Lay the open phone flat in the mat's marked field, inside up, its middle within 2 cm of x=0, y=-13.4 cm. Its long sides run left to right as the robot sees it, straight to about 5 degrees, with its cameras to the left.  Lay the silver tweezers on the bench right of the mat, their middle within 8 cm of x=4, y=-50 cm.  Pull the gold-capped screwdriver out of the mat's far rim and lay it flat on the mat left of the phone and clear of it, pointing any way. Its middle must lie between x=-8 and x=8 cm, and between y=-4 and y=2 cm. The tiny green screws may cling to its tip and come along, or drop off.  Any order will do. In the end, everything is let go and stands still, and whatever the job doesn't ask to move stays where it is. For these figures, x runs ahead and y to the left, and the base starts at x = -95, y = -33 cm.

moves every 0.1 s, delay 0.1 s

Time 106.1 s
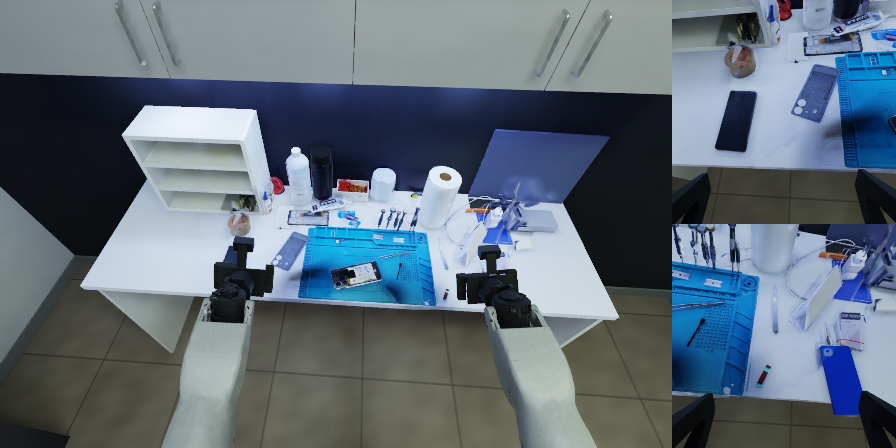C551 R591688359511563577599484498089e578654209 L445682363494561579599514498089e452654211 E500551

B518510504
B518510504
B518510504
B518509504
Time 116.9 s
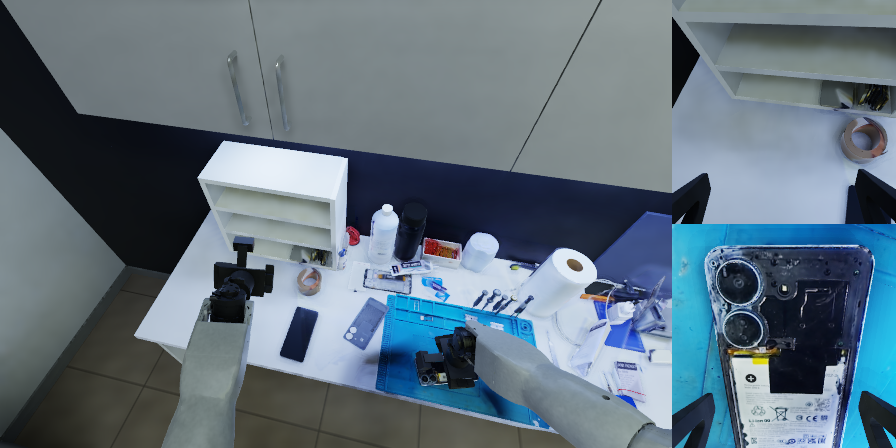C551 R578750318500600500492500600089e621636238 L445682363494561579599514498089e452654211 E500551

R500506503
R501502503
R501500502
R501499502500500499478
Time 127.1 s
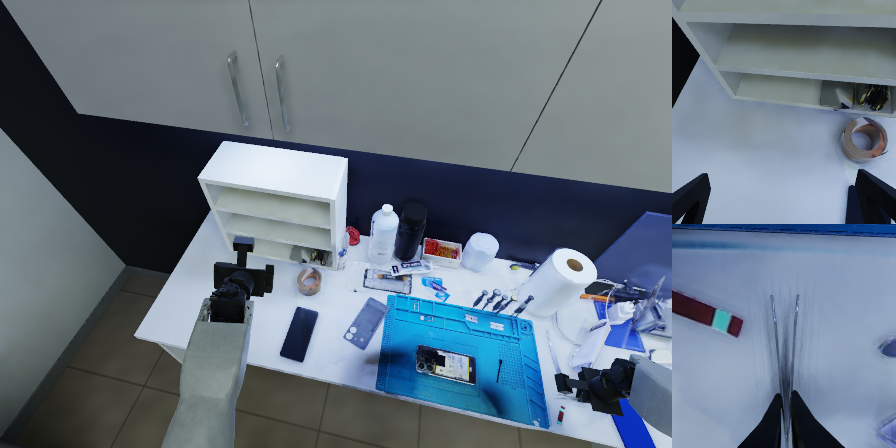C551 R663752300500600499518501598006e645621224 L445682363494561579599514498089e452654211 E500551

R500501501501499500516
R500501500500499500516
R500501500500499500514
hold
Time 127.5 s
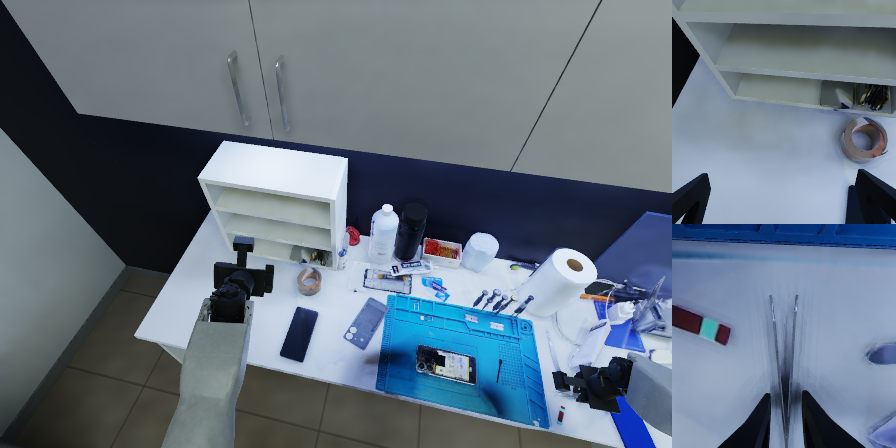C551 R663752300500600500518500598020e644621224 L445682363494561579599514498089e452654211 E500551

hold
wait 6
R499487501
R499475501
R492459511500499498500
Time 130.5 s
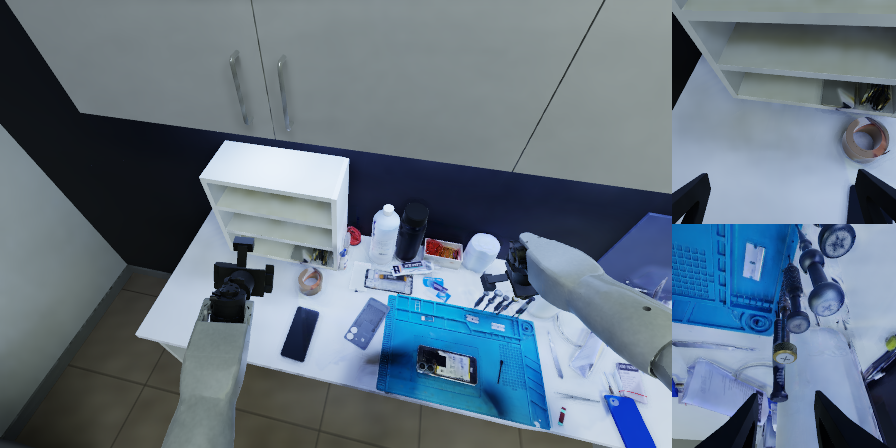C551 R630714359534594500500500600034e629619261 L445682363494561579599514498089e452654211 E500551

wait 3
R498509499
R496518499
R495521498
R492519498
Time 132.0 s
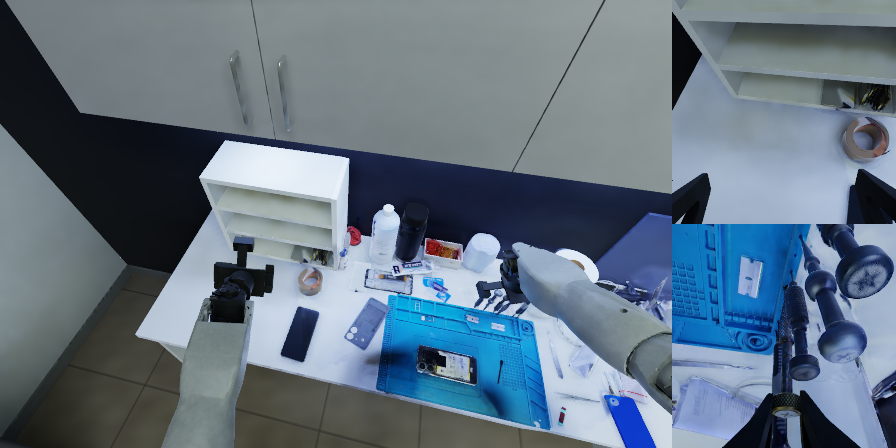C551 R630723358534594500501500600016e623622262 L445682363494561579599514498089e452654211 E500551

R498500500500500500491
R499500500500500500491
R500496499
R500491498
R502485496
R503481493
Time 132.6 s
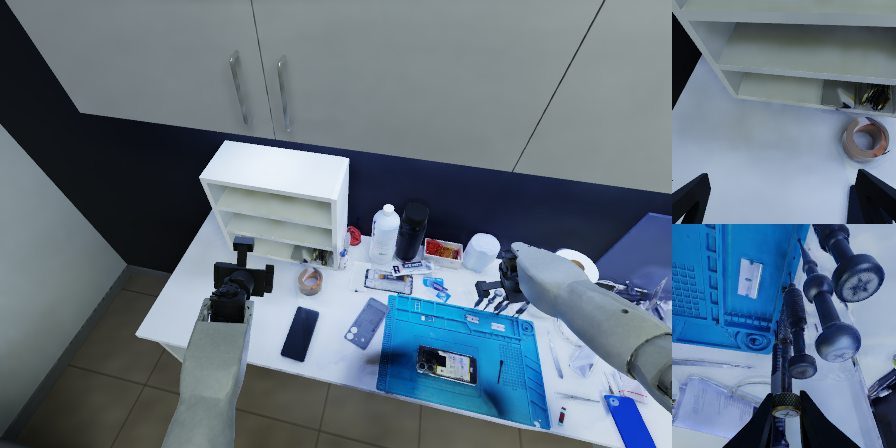C551 R629722359534594501499499600016e624622262 L445682363494561579599514498089e452654211 E500551

R505482490
R506484492
R505490495
R503495498
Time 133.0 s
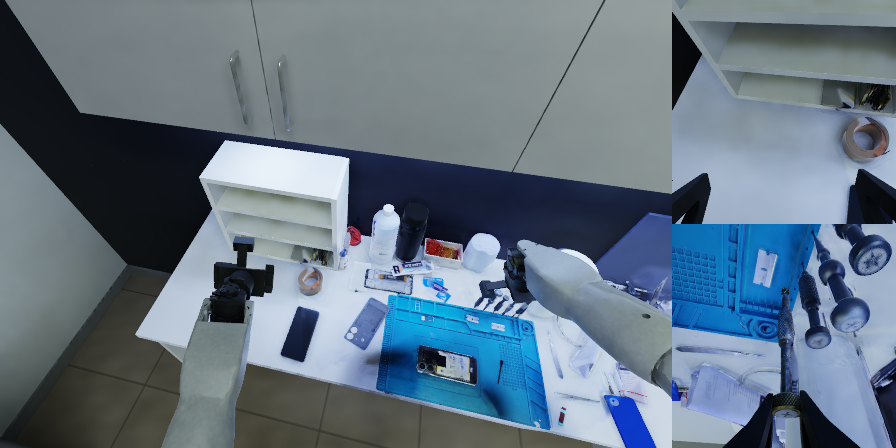C551 R630716355534594500499501600016e630620259 L445682363494561579599514498089e452654211 E500551

R502498500
hold
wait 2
R498495490
R495491480
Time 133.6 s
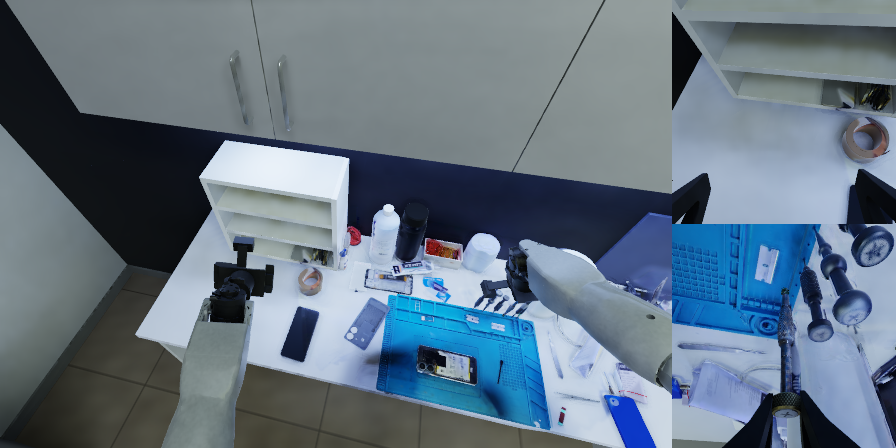C551 R630715355534594500499500600016e631619257 L445682363494561579599514498089e452654211 E500551

R488492467502503503490
R483495461505506505490
R474505466509511510490
R467515474512515514490
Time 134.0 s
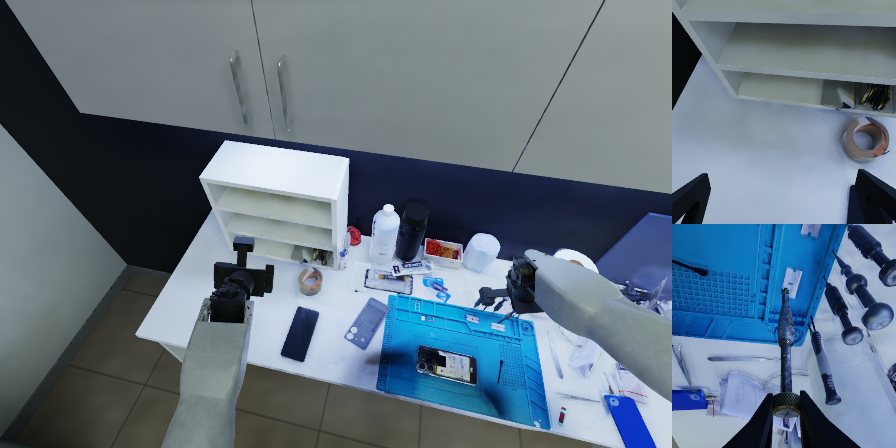C551 R623711345528596504507494600016e638619247 L445682363494561579599514498089e452654211 E500551

R462519479514517516490
R456522478514517517490
R450524477515517519490e478534449
R448525476516519520490e469539443
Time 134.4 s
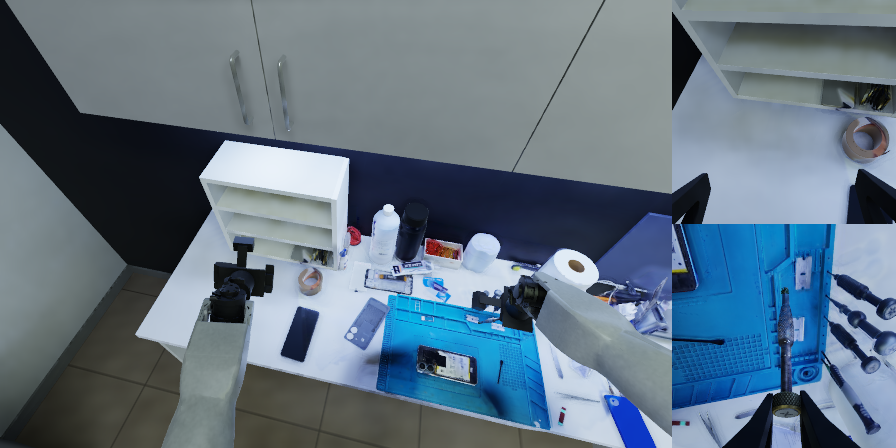C551 R612715340513598518529479594016e638625234 L445682363494561579599514498089e452654211 E500551

R445526475517521521490e459543436
R442527472519524523490e448545430
R438528470520526525490e437546424
R435529469521527527490e425545421
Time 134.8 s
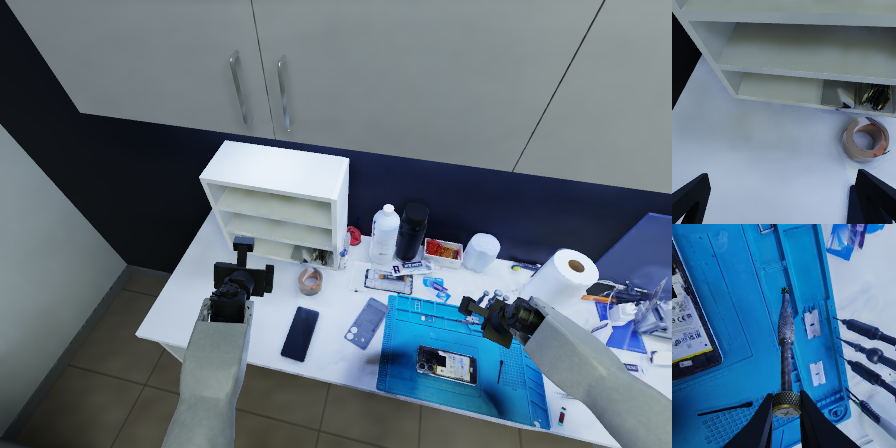C551 R597721337498594535551471581016e626636218 L445682363494561579599514498089e452654211 E500551

R434530468522529528490e416542420
R435530468522529528490e411536424
R448524472517524522490e426526439
R451522473517524522490e424521444
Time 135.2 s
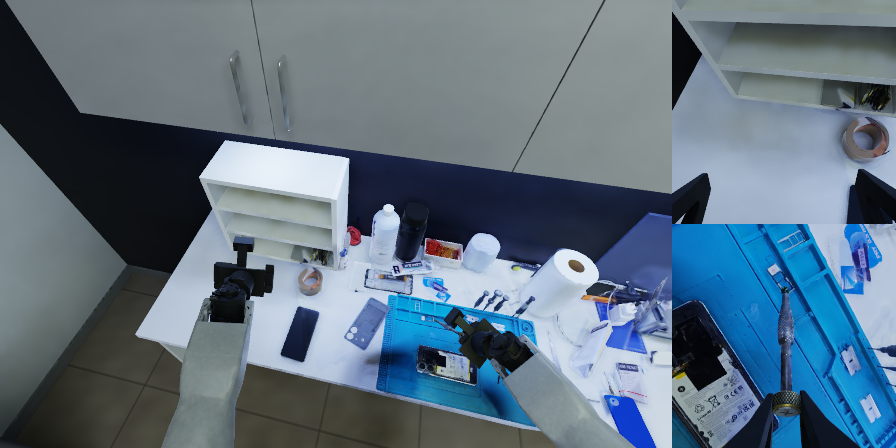C551 R584727332489585551570470565016e612645204 L445682363494561579599514498089e452654211 E500551

R463516479513518516490e441514458
R460517480513518517490e439511463
R469514484508512512490e457506476
R465515485509512513490e456505480
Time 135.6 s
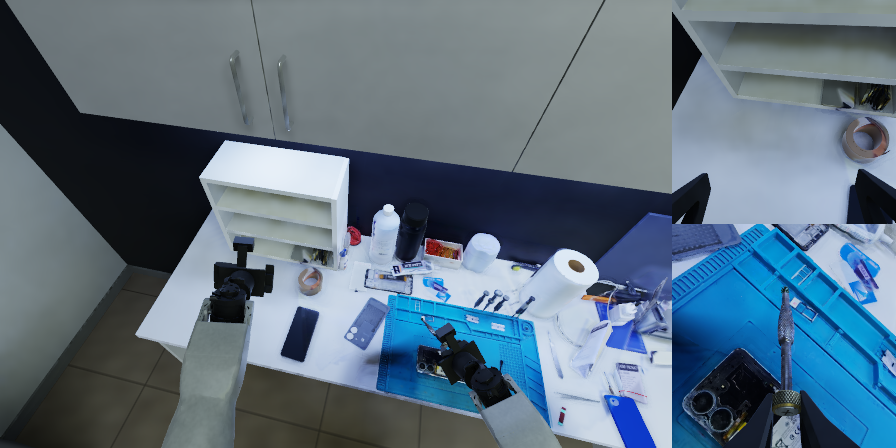C551 R571731327486572568587476543016e592650190 L445682363494561579599514498089e452654211 E500551

R462514487513515515490
R461516486515518517490
R450521481514517519490
R456525483511513515490
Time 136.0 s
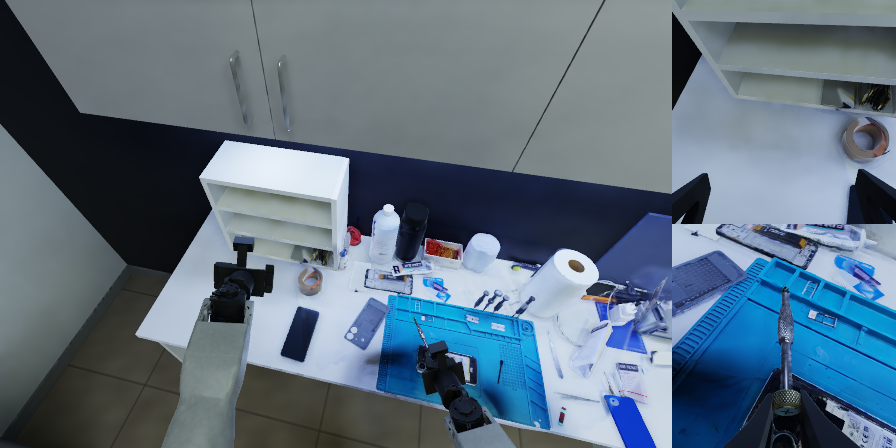C551 R560735324490555583597488520016e575651185 L445682363494561579599514498089e452654211 E500551

R470525489508511511490
R486523497504505505490
R500521504502502501490e503504519
R504514508e510504518
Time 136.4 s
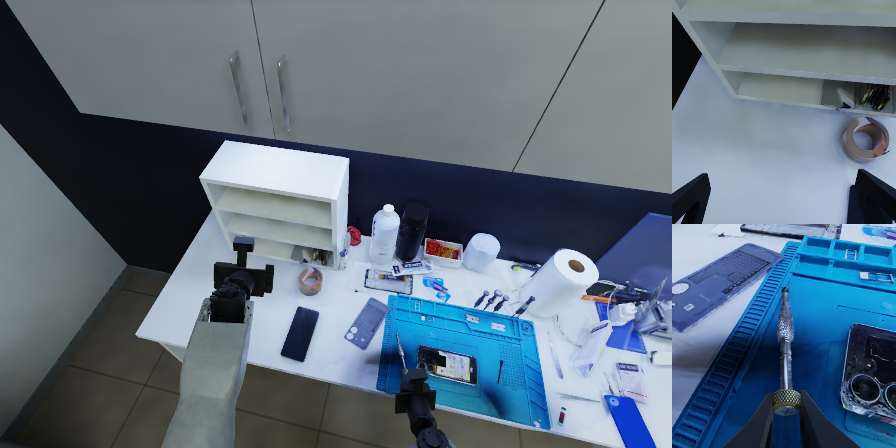C551 R547747317492548588600501508016e562651185 L445682363494561579599514498089e452654211 E500551

R505510508
R501504505
R498500503
R497499502
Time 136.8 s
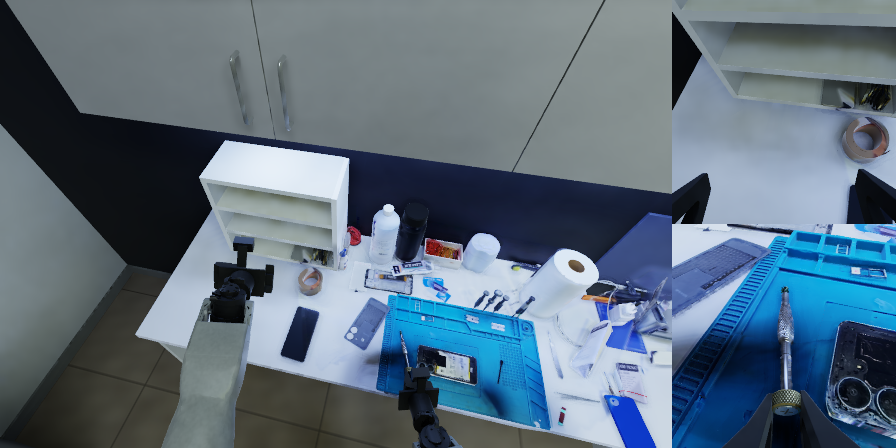C551 R550750319493546588600499508016e564653190 L445682363494561579599514498089e452654211 E500551

R498499502
R498498502
R498498502
R499499502
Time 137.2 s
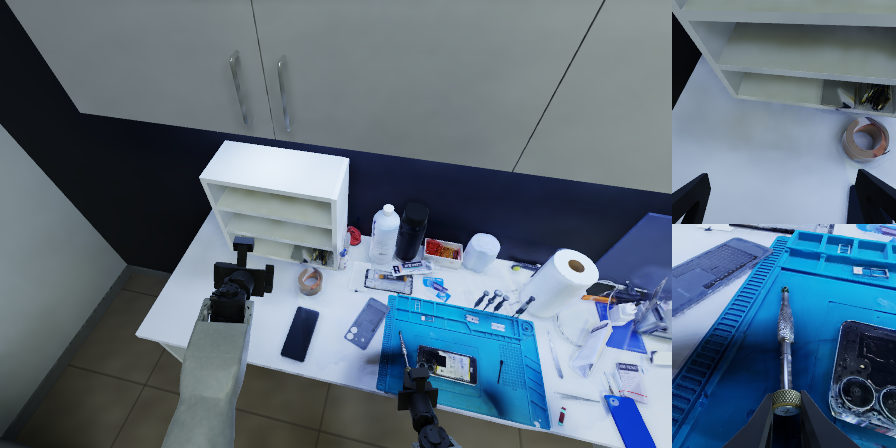C551 R550750319493546588600499508016e564653190 L445682363494561579599514498089e452654211 E500551

hold
hold
hold
hold
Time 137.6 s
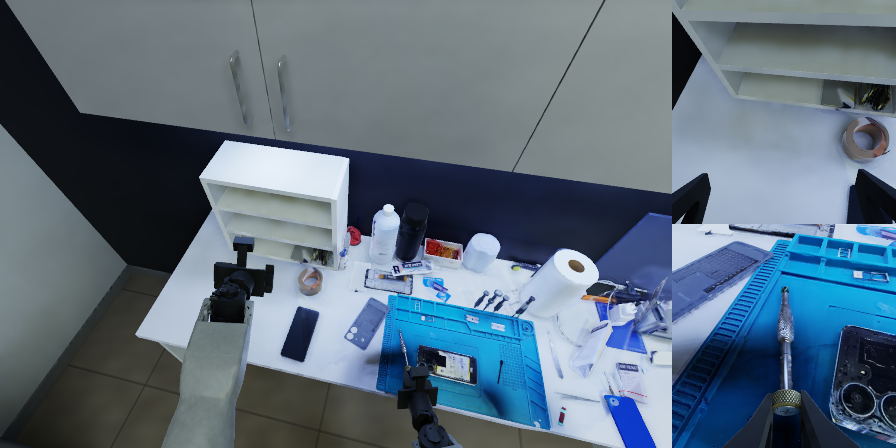C551 R550750320493546589600499508016e564653190 L445682363494561579599514498089e452654211 E500551

hold
R500500499500500500516
R500500499500500500516
R500500499500500500514
hold
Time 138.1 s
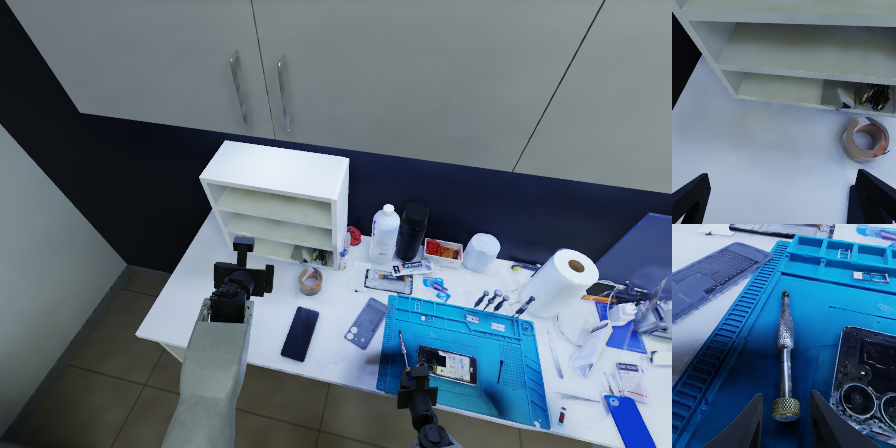C551 R550750320493545589600499508030e564653190 L445682363494561579599514498089e452654211 E500551

hold
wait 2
R500490494
R501480489
R502467477
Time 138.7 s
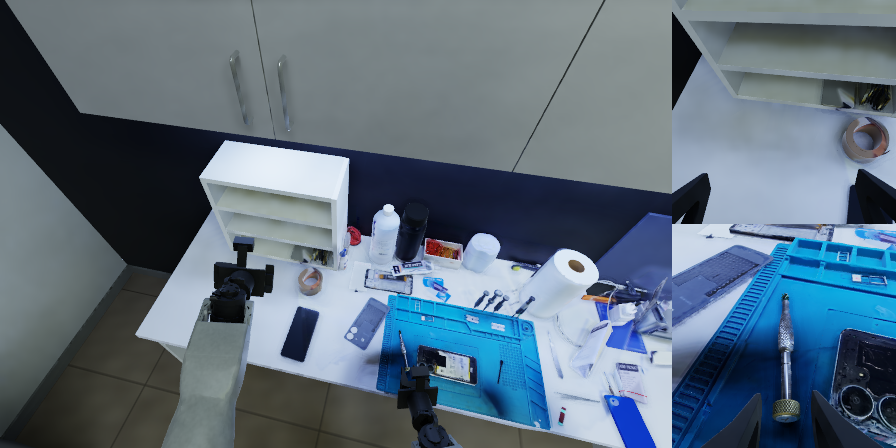C551 R549747319493545589600500508030e564652188 L445682363494561579599514498089e452654211 E500551

R503463468
R505470469
R504481476e514490470
R502492488e511495487
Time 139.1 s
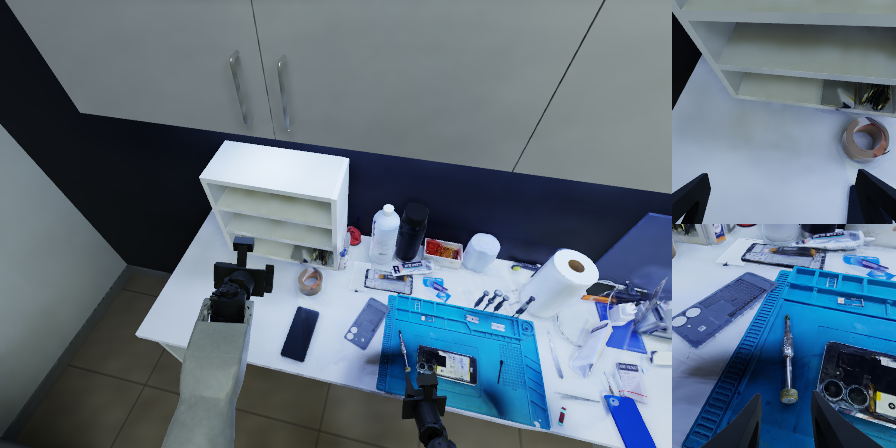C551 R549734310493545589600500507030e566648173 L445682363494561579599514498089e452654211 E500551

R503497496
R503498501
R502500501
R502501500
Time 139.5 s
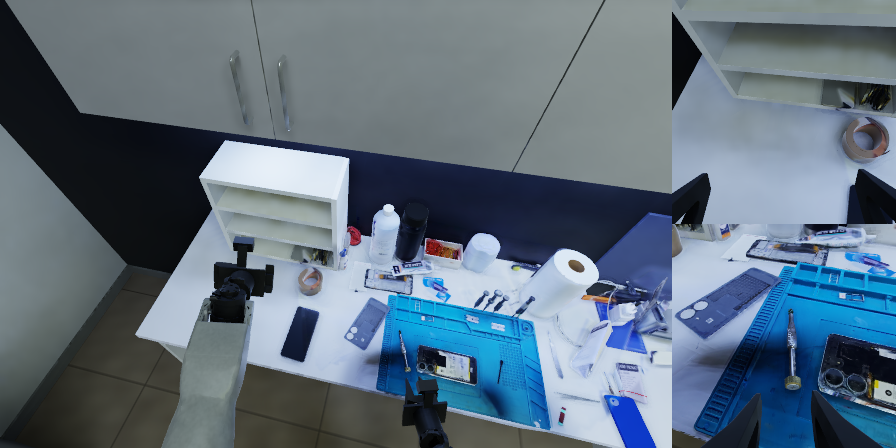C551 R549733308493545589600500508030e569647170 L445682363494561579599514498089e452654211 E500551

R502500500
hold
hold
hold
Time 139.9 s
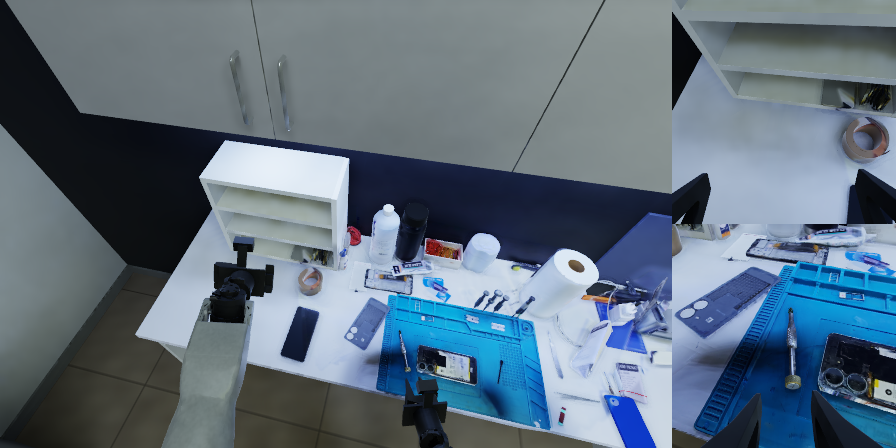C551 R549733308493546589600500508030e569647170 L445682363494561579599514498089e452654211 E500551

hold
hold
hold
hold
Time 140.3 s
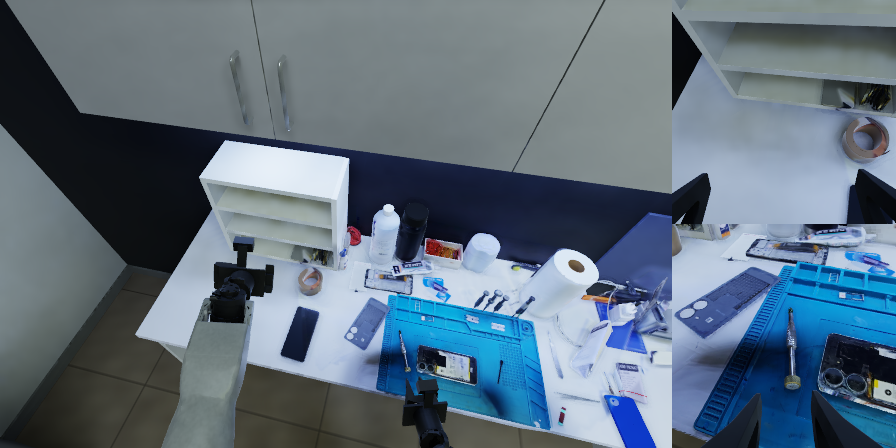C551 R549733308493546589600500508030e569647170 L445682363494561579599514498089e452654211 E500551

hold
hold
hold
hold
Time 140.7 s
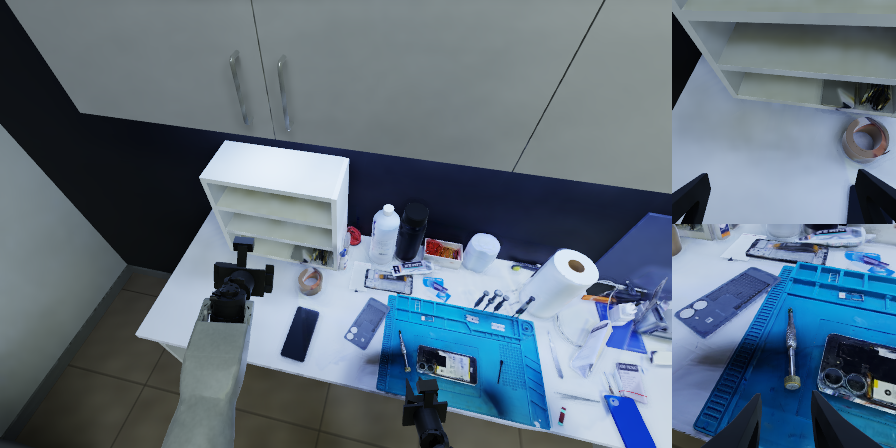C551 R549733308493546589600500508030e569647170 L445682363494561579599514498089e452654211 E500551

done
